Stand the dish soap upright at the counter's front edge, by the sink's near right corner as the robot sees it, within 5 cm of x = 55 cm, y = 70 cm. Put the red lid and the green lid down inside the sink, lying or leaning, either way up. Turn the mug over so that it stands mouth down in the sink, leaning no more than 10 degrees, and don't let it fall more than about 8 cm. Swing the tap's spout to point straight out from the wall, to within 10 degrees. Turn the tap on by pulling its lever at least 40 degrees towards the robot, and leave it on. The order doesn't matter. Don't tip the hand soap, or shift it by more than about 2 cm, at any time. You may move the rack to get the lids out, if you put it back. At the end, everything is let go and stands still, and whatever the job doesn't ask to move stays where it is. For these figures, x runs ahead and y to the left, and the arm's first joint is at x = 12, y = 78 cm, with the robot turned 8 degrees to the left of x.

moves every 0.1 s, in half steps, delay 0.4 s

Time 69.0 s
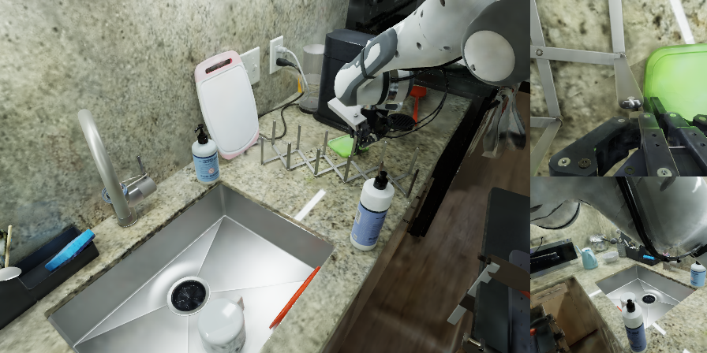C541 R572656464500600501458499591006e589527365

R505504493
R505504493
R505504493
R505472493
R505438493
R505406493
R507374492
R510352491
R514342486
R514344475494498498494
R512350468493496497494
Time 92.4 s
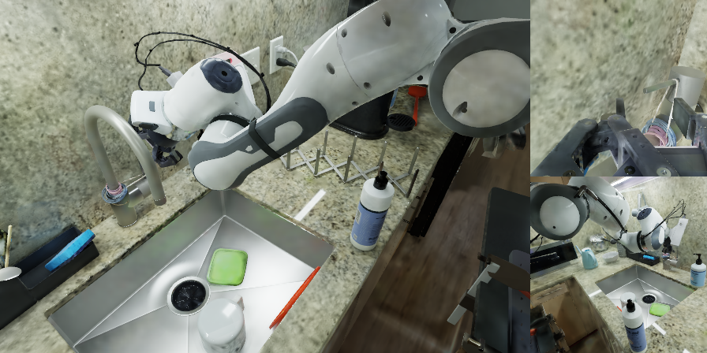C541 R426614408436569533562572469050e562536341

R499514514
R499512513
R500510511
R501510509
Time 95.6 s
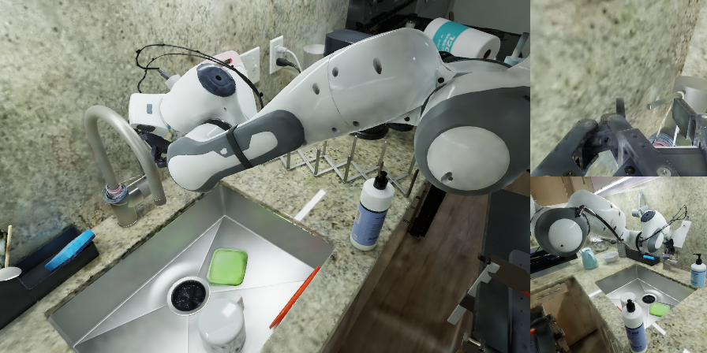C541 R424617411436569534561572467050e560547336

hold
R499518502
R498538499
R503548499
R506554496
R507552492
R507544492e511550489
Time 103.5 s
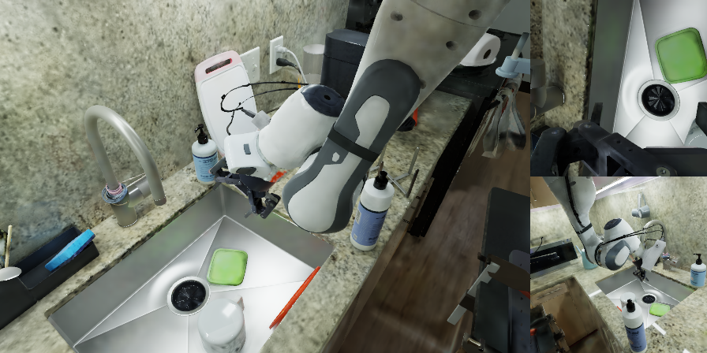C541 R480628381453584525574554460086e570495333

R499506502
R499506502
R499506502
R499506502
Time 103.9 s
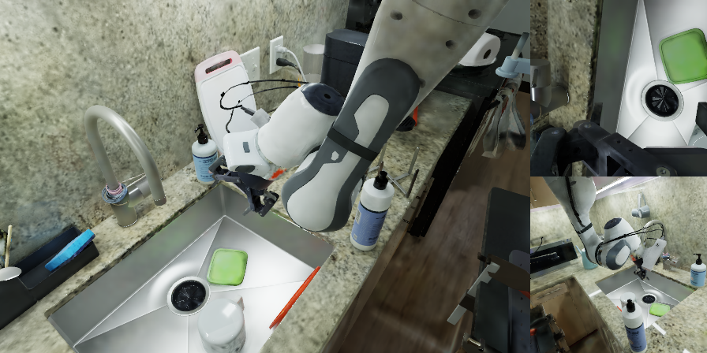C541 R479627381452584526574555461086e570495333

R499506502
R499506502
hold
hold
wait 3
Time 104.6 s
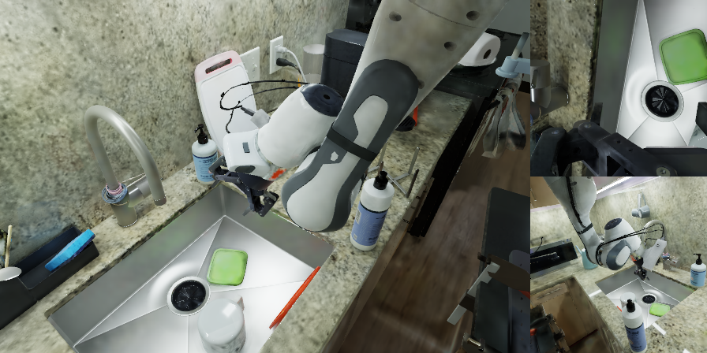C541 R479628382452584526574554461086e570495333

hold
hold
hold
hold
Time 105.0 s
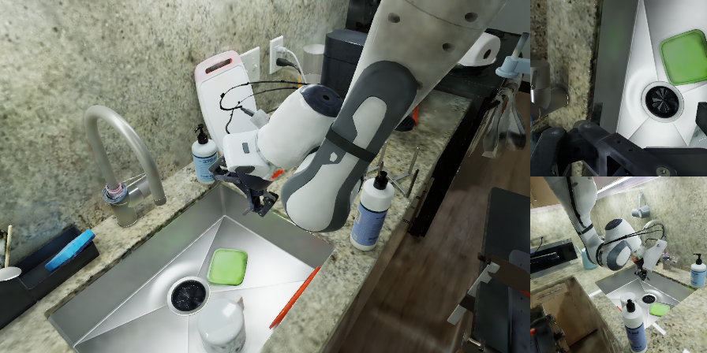C541 R479628382452584526574554461086e570495333

hold
hold
hold
hold
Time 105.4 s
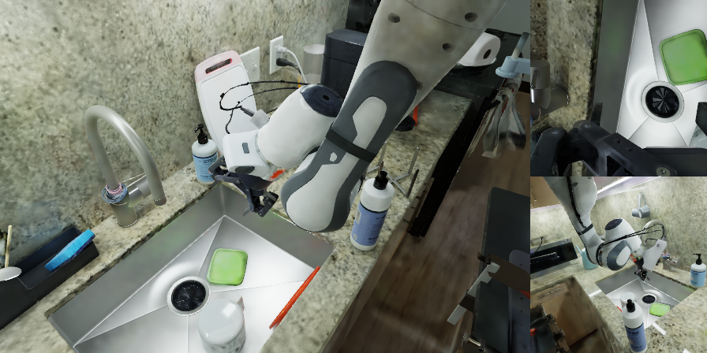C541 R479628382452584526574554461086e570495333

hold
hold
hold
hold
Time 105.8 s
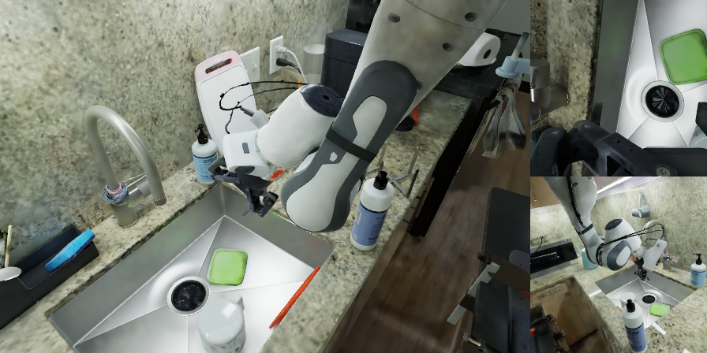C541 R479628382452584525574555461086e570495334

done
